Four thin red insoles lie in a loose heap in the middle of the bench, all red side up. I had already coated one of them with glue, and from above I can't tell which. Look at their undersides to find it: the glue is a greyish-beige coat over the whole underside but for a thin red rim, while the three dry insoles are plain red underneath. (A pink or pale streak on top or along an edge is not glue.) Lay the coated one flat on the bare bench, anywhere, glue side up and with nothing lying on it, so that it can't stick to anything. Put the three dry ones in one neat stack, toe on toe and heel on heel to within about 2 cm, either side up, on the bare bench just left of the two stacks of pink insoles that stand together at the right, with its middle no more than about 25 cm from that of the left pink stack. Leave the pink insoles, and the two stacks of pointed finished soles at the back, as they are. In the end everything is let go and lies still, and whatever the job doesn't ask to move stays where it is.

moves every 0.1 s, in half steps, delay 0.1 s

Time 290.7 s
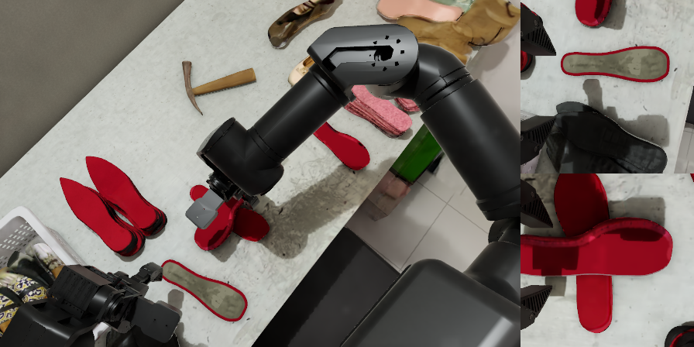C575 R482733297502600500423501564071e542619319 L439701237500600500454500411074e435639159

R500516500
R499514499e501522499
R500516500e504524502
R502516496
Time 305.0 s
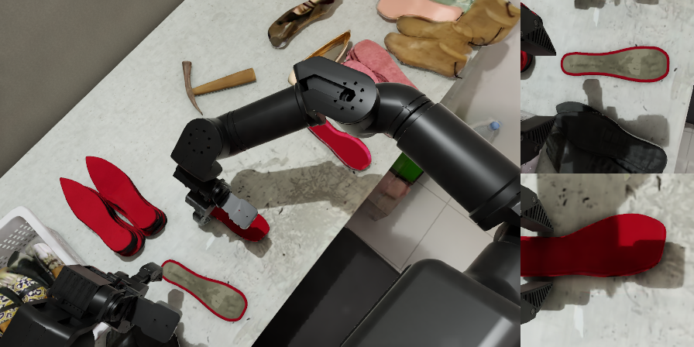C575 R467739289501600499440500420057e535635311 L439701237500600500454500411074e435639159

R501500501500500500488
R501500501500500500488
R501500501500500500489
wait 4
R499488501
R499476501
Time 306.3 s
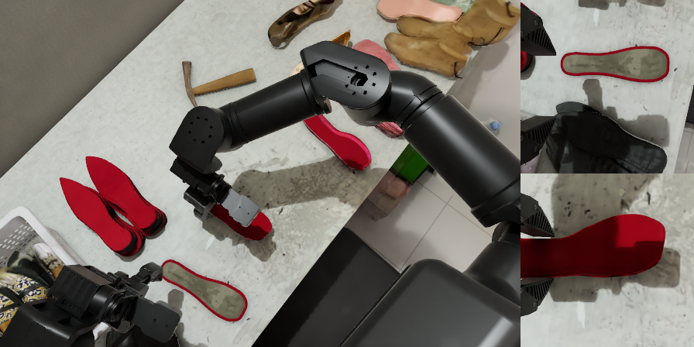C575 R469728289502600499440501420050e539630315 L439701237500600500454500411074e435639159

R537444533501504501490e557480545
R546462536499506501490
R540478531
R542486532500506503490
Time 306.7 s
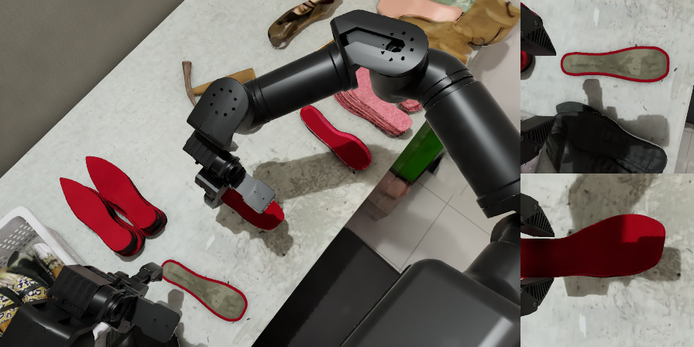C575 R477719296502600500438501422050e549625324 L439701237500600500454500411074e435639159

R549494537501506501490
R558496547500506500490
R535498528
R535498528500504500490
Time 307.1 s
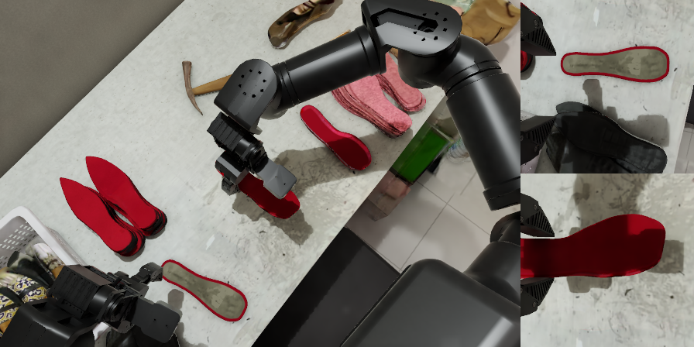C575 R487718303501600500435501424050e560624329 L439701237500600500454500411074e435639159

R547498532500504500490
R561498547500508500490
R538498528
R535498528501504501490
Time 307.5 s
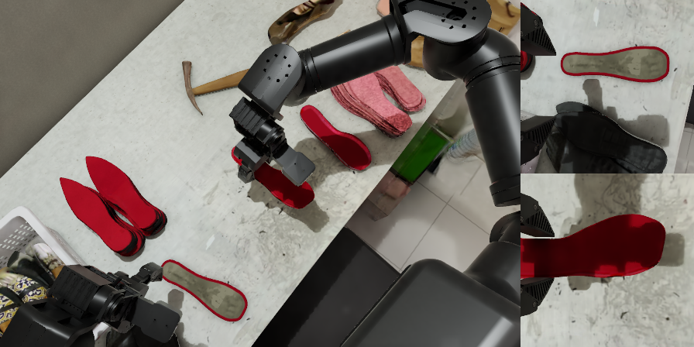C575 R496718310501600500432501427050e570623332 L439701237500600500454500411074e435639159

R546498534501504501490
R560498545500506500490
R536498526
R535498528500504500490
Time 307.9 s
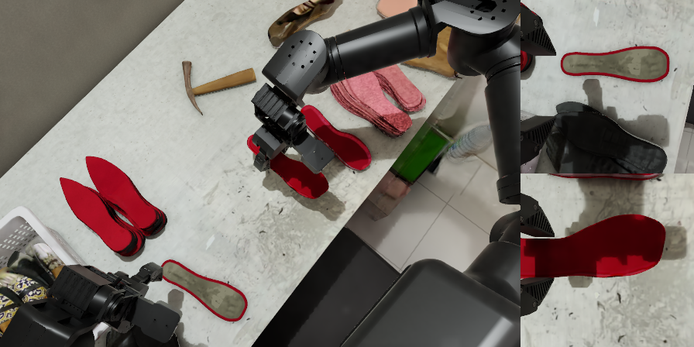C575 R505718317501600500430501429050e579622334 L439701237500600500454500411074e435639159

R547498535500504500490
R561498547500508500490
R536498526
R535498528
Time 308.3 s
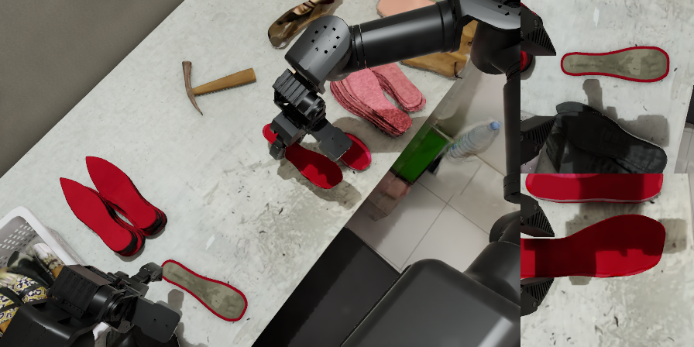C575 R514718323501600500428501431050e589621334 L439701237500600500454500411074e435639159

R546498534501504501490
R560498548503508500490
R536498526
R535498528500504500490
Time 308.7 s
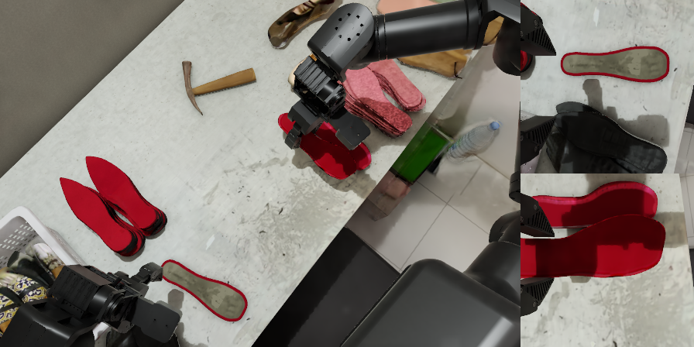C575 R524718330501600501426501433050e597621334 L439701237500600500454500411074e435639159

R547498535500504500490
R560498548500508500490
R535498531
R532514528
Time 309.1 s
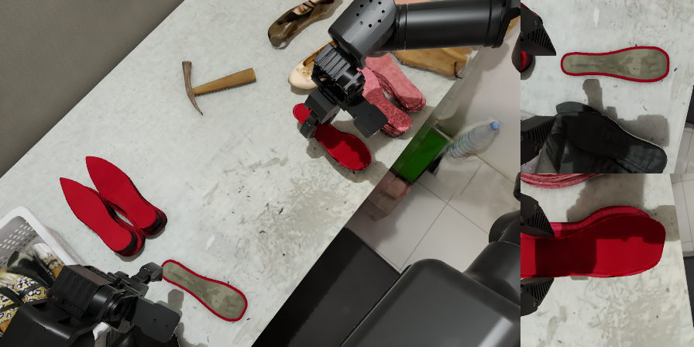C575 R533718336501600500424501435050e604621333 L439701237500600500454500411074e435639159

R539528529501504501490
R540526528501506499490
R520532512
R503538503
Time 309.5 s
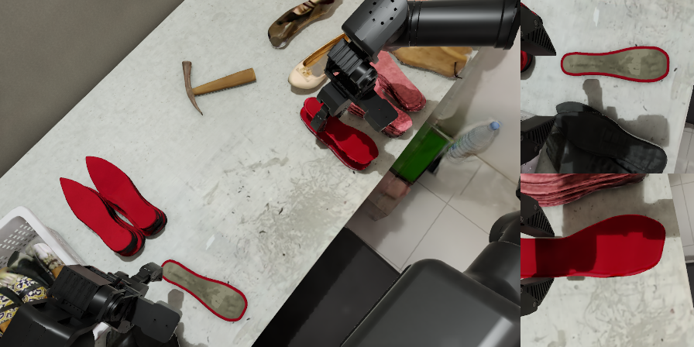C575 R539722342501600501422501437050e608622332 L439701237500600500454500411074e435639159

R501542499
R500534497
R500526500
R500522500
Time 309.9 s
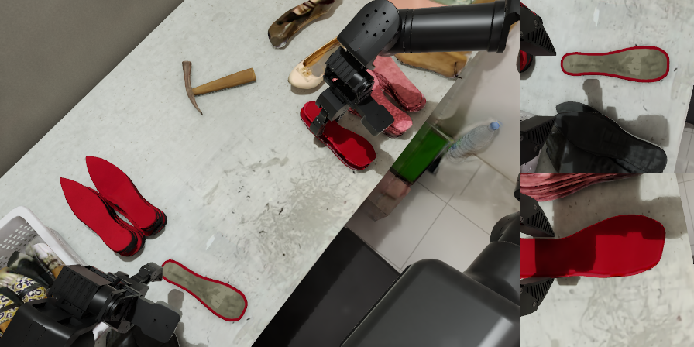C575 R540729342501600501422501437050e606623332 L439701237500600500454500411074e435639159

R500514500
R499512499
R497512500
R497514500
